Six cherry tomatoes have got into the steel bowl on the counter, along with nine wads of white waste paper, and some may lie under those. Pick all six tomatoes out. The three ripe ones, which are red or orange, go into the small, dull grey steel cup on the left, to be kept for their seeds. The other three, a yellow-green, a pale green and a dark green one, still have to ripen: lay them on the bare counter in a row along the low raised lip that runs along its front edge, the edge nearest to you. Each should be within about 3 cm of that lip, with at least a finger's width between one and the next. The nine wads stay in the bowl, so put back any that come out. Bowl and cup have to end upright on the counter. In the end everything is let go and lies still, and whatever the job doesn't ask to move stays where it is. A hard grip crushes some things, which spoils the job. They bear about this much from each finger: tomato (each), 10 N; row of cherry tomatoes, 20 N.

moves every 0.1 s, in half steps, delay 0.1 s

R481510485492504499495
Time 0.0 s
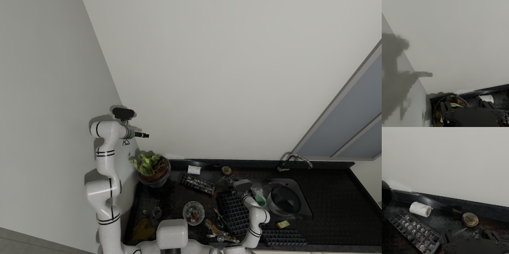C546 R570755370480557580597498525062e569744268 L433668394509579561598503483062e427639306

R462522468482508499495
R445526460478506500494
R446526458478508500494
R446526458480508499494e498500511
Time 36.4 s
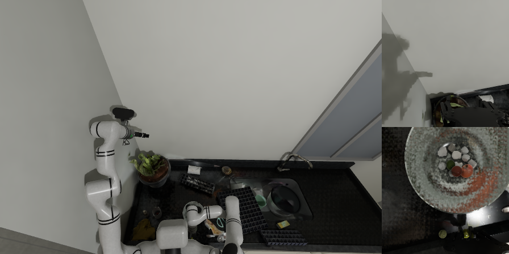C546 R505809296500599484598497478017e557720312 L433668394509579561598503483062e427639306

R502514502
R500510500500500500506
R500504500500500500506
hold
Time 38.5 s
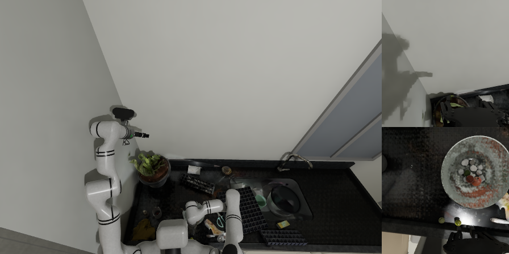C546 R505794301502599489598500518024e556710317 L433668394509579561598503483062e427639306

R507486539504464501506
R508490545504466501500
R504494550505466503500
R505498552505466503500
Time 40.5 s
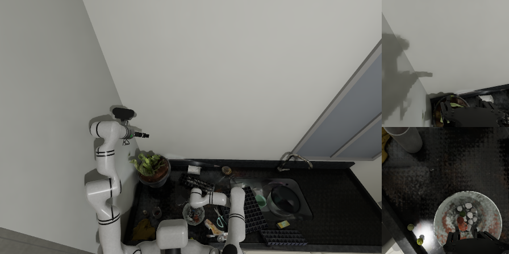C546 R509797327500600500555500583031e560705318 L433668394509579561598503483062e427639306

hold
R498510500
R496520501
R494532501
R492532501
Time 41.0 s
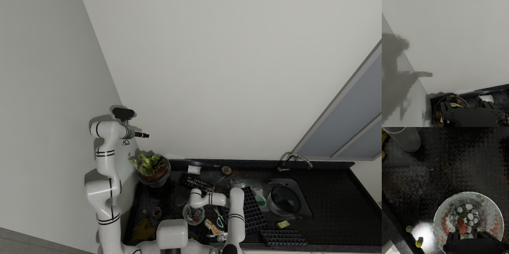C546 R508799328500600501555499583031e560706318 L433668394509579561598503483062e427639306

R494528501
R496522501
R498518498
R500510498
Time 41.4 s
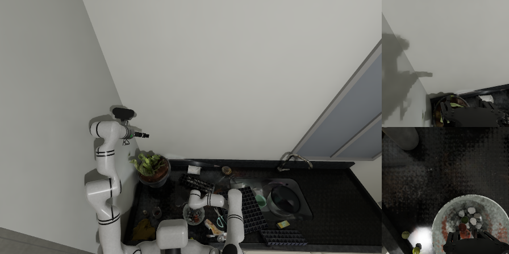C546 R508805328500600500555500583031e558709317 L433668394509579561598503483062e427639306

R500510498
R500514500
R500514498
R498512498
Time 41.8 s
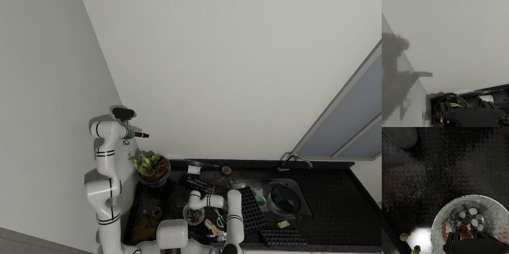C546 R508807328500600500555500583031e558710317 L433668394509579561598503483062e427639306

R498512500
R500508500498502500495
R500504498498502500495
R498500498500500500494
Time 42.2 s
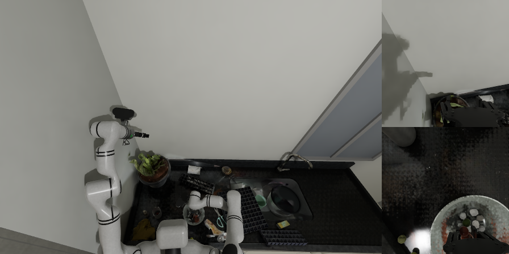C546 R508809328500600500556500583028e557711316 L433668394509579561598503483062e427639306

R498500498500500500494
R498500498500500500494
R500500498500500500494
R500500500500500500495
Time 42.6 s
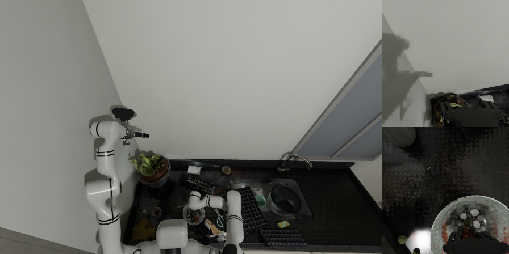C546 R507809328500600500556500583020e557712316 L433668394509579561598503483062e427639306

hold
hold
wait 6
R500486500
R500474500
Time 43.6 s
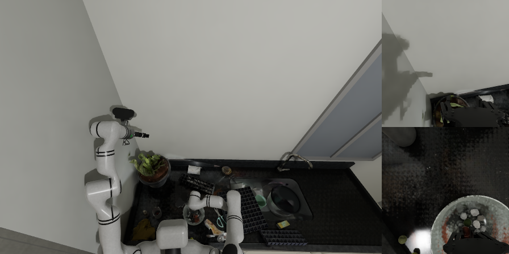C546 R508809328500600500556500583017e557711316 L433668394509579561598503483062e427639306

R494448503500508502500
R490430502500518502500
R481418505500528502500
R476416504499534504500
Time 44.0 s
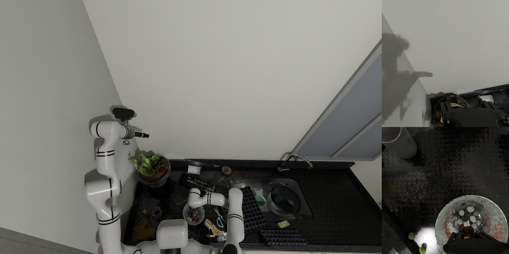C546 R506798328499600499564501577017e558706318 L433668394509579561598503483062e427639306

R468438505499534504500
R466462504498534502500
R458480501498536502500e466510504
R453490500499536504500e464516502
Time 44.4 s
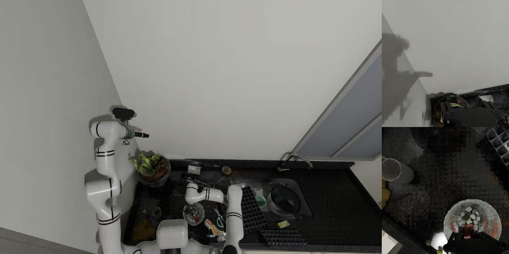C546 R499787329496600499582504557017e554702320 L433668394509579561598503483062e427639306

R451498498499534504500
R449500500500534502500
R447500501500534502500
R447500499499534504500
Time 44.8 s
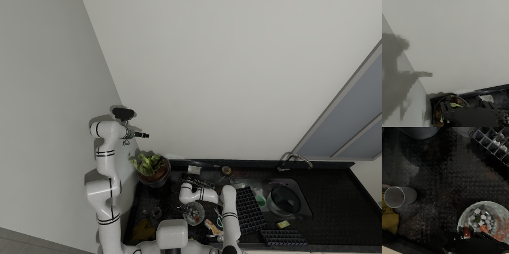C546 R490786329494600500594506532017e547704320 L433668394509579561598503483062e427639306

R447500501499536504500
R445500501499536504500
R443500499499534504500
R445500499499534504500
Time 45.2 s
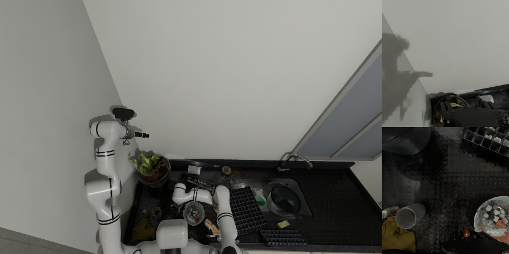C546 R480786330492600501600508505017e538705320 L433668394509579561598503483062e427639306

R445500499499536504500
R447500501500536502500
R467500497500518502500
R469500497500516502500
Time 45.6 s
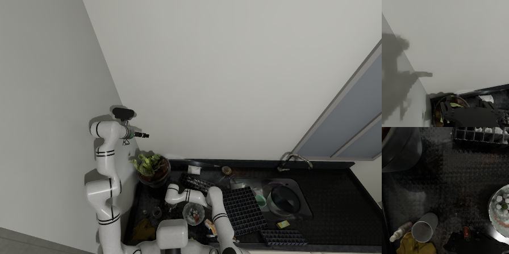C546 R470786330490599503597510480017e530705319 L433668394509579561598503483062e427639306

R468500501498524502500
R464500500498520502500
R479500497500510502500
R483500497500510502500
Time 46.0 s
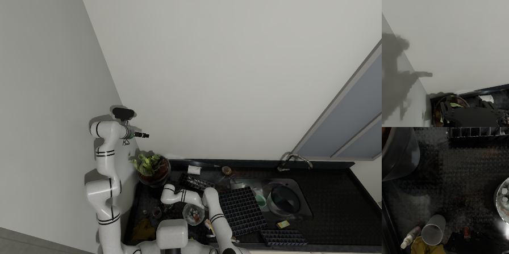C546 R465786331490599504594511467017e525705318 L433668394509579561598503483062e427639306

R484500499500512502500e488486500
R480500501500510502500e486482500
R482498503500510502500
R486498502500512500500
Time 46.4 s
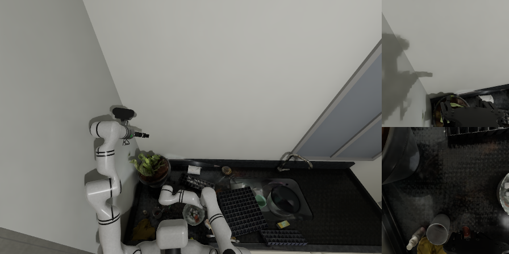C546 R462787330489599504591512460017e522703317 L433668394509579561598503483062e427639306

R486500498498510500500
R486500498500508502500
R491500497
R495498497e496488503
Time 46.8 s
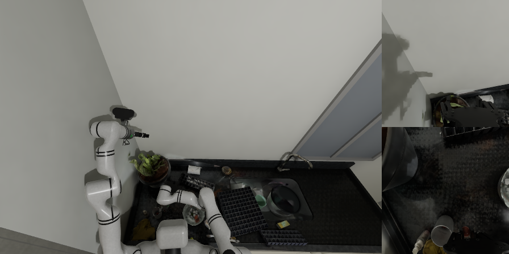C546 R460786331489599505588512453017e520703317 L433668394509579561598503483062e427639306

Re498488502
R496496503
hold
hold
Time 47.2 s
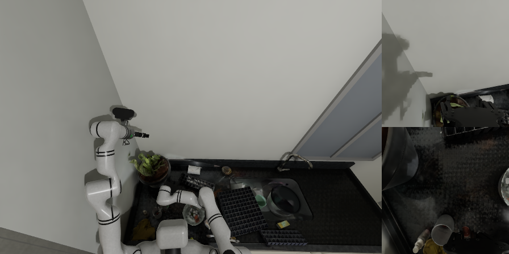C546 R459786331489599505588513453017e519701317 L433668394509579561598503483062e427639306

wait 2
R476500500498508502500
R454500502499518504500
R435506497497524507500
R437510496497522507500
R447510497499520504500
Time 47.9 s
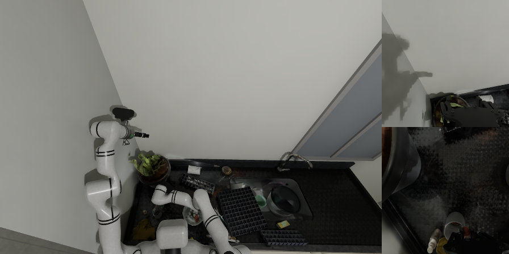C546 R450787332486599506580515442017e513701314 L433668394509579561598503483062e427639306

R471506495500510502500
R487516494
R493526497e489498492
R496528499e486496490
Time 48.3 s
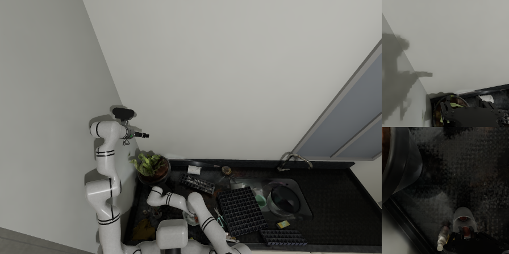C546 R445789332485599507576516437017e507701310 L433668394509579561598503483062e427639306

R494520499
R498512498
R499512496
R500514498
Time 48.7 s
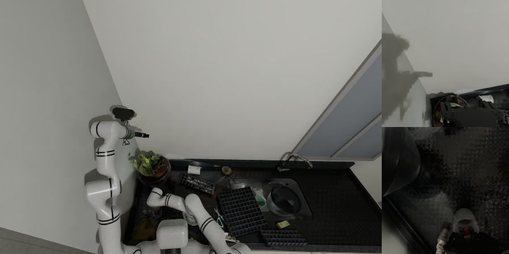C546 R444793332485599507576516437017e505701309 L433668394509579561598503483062e427639306

R500516498
R500516498
R500516498
R500510498498500500505
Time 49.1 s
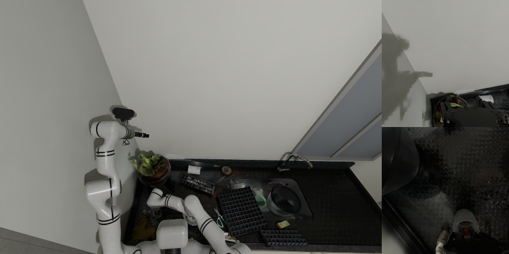C546 R444795332485599507576516437017e504702308 L433668394509579561598503483062e427639306

R502504498500500500505e496492499
Re496490501
hold
hold
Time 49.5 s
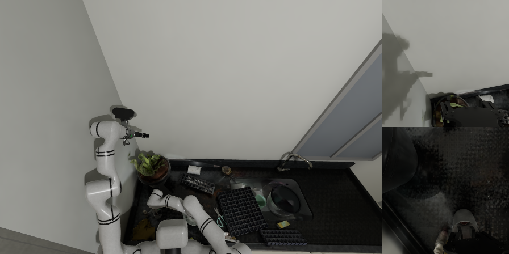C546 R444796331485599507576516437022e504701308 L433668394509579561598503483062e427639306

hold
hold
hold
hold
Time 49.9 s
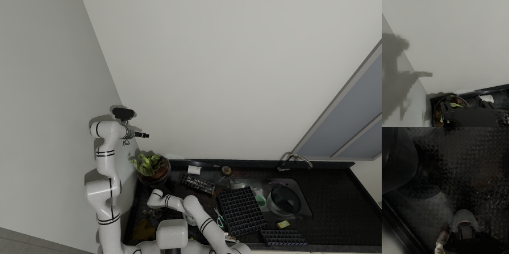C546 R444796331485599507576516437022e504701308 L433668394509579561598503483062e427639306

hold
R500482500
R500462500
R522446500499492496508
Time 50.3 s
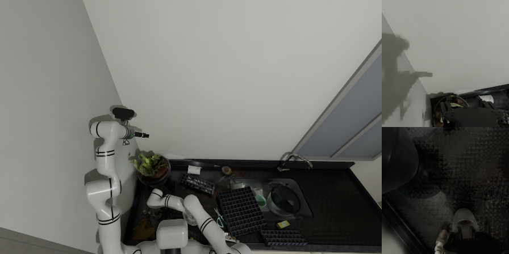C546 R444794331485599507576516437022e506700309 L433668394509579561598503483062e427639306

R542436499499484494508
R563464502499484496505
R573494502499484496500
R581510499499486494500
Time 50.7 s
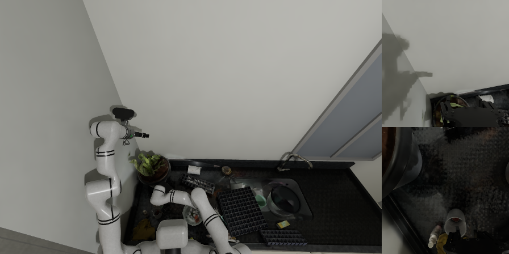C546 R452785330487599505583514445029e513695315 L433668394509579561598503483062e427639306

R549506500499492496500
R549506500499492496500
R562508496499488496500
R579510497499488496500
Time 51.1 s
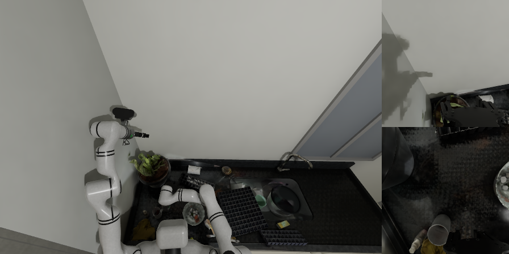C546 R464787329489599504587511453029e523695319 L433668394509579561598503483062e427639306

R549506500500492498500
R549506500500492498500
R562508496499488496500
R579512497499488494500
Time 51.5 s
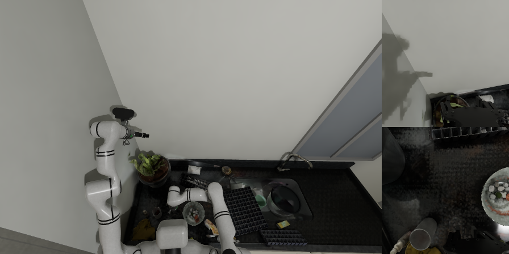C546 R475788328491600503591509460029e533696322 L433668394509579561598503483062e427639306

R549506500499492496500
R548506498499492496500
R562508494499488496500
R578512495499486496500
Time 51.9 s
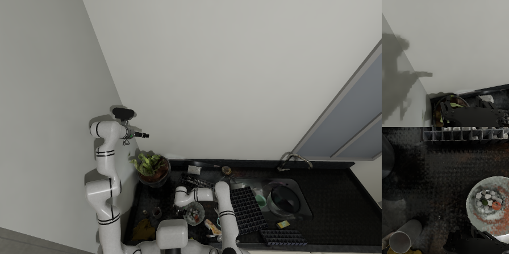C546 R486789327494600501595506468029e542696322 L433668394509579561598503483062e427639306

R549506500500492498500
R547506500500494498500
R556510497499488496500
R564512495499490496500
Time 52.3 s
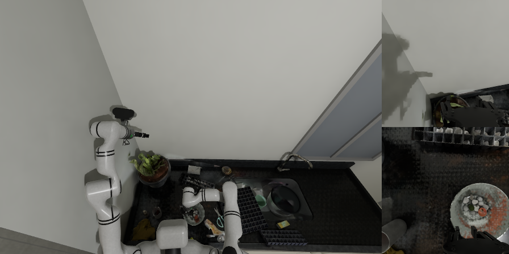C546 R497791326496600501597504476029e552696322 L433668394509579561598503483062e427639306

R548508496500492498500e541512489
R538512498499492496500e529514491
R530516497499490496500
R526514498499490496500
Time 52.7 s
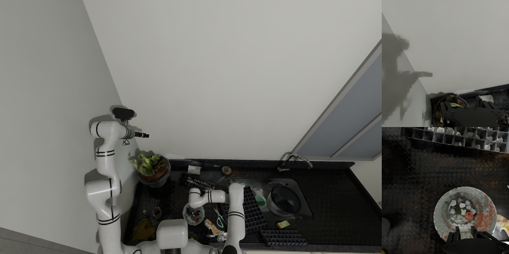C546 R507793326498600500599502484029e559697320 L433668394509579561598503483062e427639306

R520510499500492498500
R516510499
R514510500500496498500
R514508498500494498500
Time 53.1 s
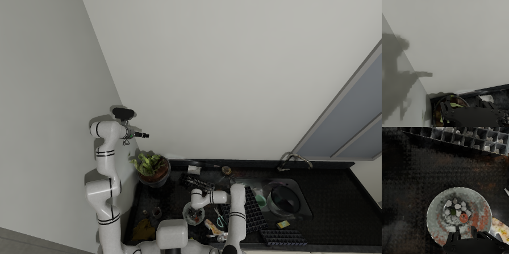C546 R510795325500600500599500489029e561697320 L433668394509579561598503483062e427639306

R512508500500494498500
R514508500500494498500
R508506501
R504504499
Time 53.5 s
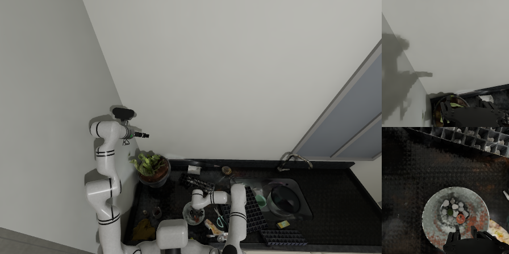C546 R512796325501600500600499494029e561698319 L433668394509579561598503483062e427639306

hold
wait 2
R502514498
R504526497
R504536497
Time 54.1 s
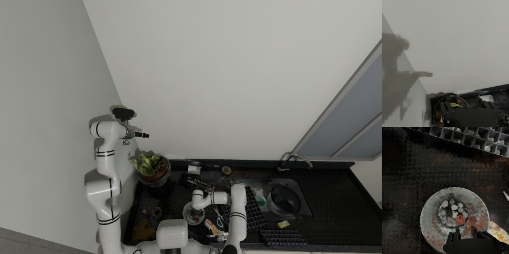C546 R513798325501600500600499494029e562699319 L433668394509579561598503483062e427639306

R502536498
R500532498
R498518498
R498514498
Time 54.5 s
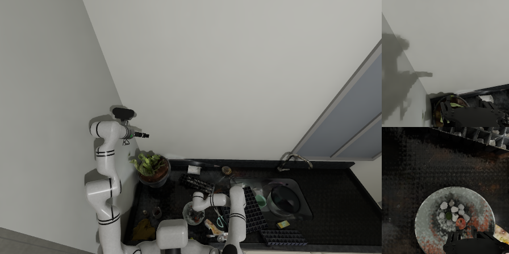C546 R513804325501600500600499494029e561702318 L433668394509579561598503483062e427639306

R498516500
R500512500
R498510500
R496512501
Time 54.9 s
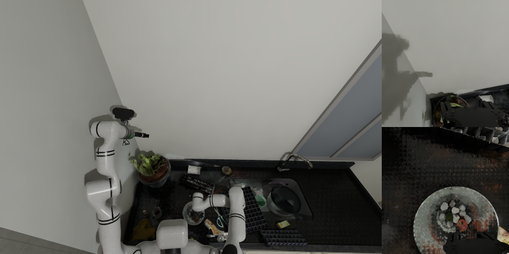C546 R513806325501600500600499494029e561704318 L433668394509579561598503483062e427639306

R496512501
R498512500
R498512500
R498512500
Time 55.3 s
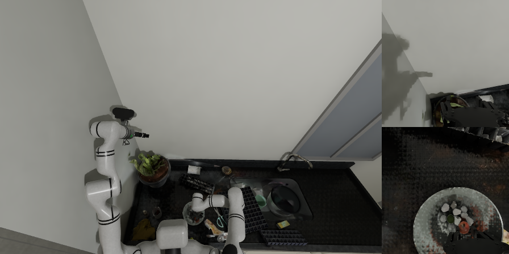C546 R513808325501600500600499494029e560705318 L433668394509579561598503483062e427639306

R498508500
hold
hold
hold
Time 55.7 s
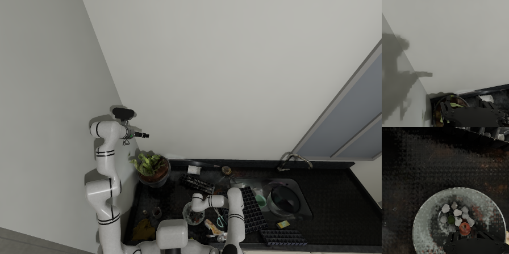C546 R512810326501600500600499494029e560706318 L433668394509579561598503483062e427639306

hold
hold
R500500500500500500495
R500500500500500500495
R500500500500500500494
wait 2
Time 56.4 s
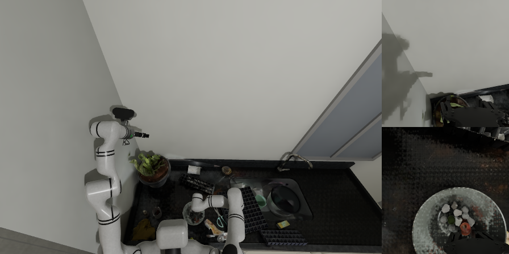C546 R512810325501600500600499494023e560706318 L433668394509579561598503483062e427639306

hold
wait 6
R500488500
R500476500
R494448503500504502500
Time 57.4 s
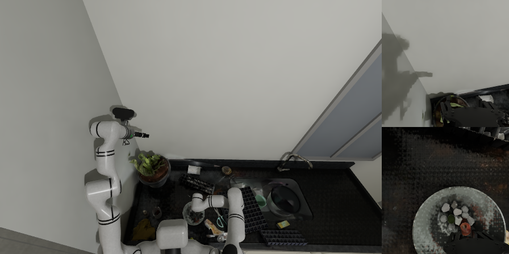C546 R512809325501600500600499494022e560705318 L433668394509579561598503483062e427639306

R491430506500506502500
R483412509502510502500
R477404508503514504500
R457430509503514506500e481476509
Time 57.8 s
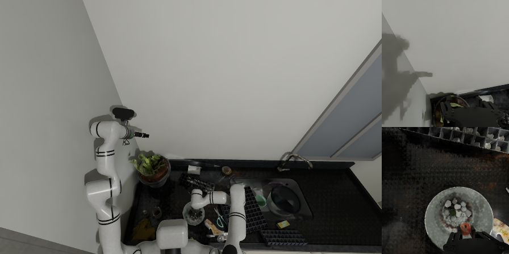C546 R509794325499600499599501487022e560699320 L433668394509579561598503483062e427639306

R443458509503518504500e461498510
R440476504501514504500
R436488503501512504500
R432496503501516504500
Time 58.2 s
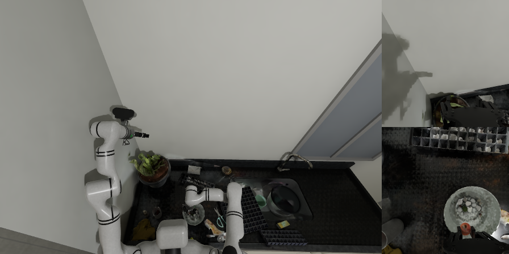C546 R499786327496600501597504475022e554696321 L433668394509579561598503483062e427639306

R429498502501514504500
R428500504501512504500
R424500505501514504500
R428498504501514506500
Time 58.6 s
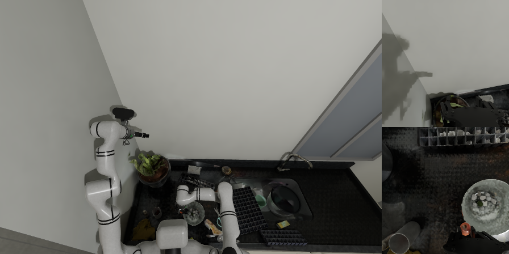C546 R485786328494600502593507464022e542697322 L433668394509579561598503483062e427639306

R428498504501514506500
R430500506501514504500
R431498501501512504500e443512487
R457498499500508502500e464510490
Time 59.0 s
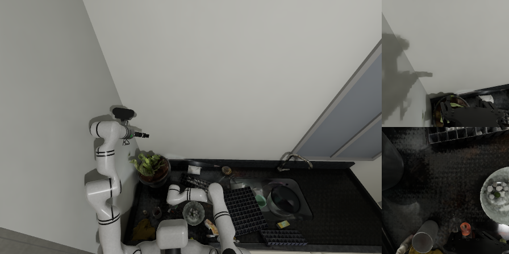C546 R471786330490599503588510454022e531698321 L433668394509579561598503483062e427639306

R469502497500506502500
R468500501502506502500
R464498502500506502500
R470498501500506502500
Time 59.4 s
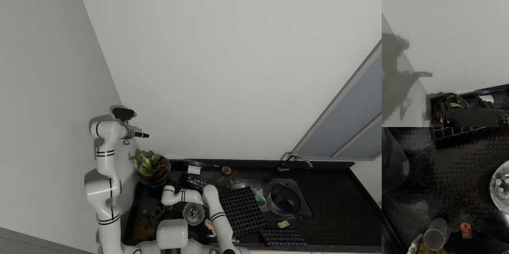C546 R465787330489599504585511449022e525699319 L433668394509579561598503483062e427639306

R476498500
R480498499500502502500
R482496499
R484498499500504502500
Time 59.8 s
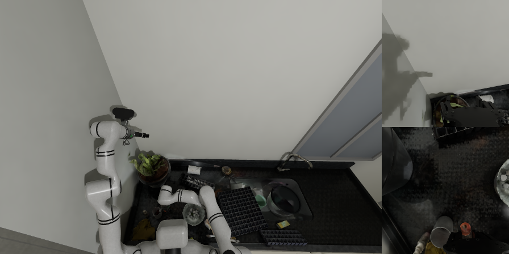C546 R460787330489599505584512447022e521699318 L433668394509579561598503483062e427639306

R482498499
R484498501e483484497
R488496500e490484500
R494494503
